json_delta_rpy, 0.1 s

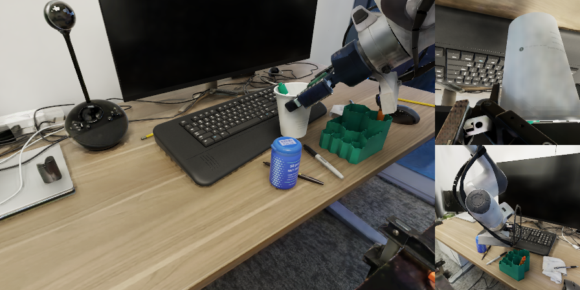R 652 48 129, 64 36 -68, -49 87 0, 83. Camera 252 455 368, 75 -39 -54, -48 -87 -4

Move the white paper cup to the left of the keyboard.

{"arm": {"grip": 0.93}}
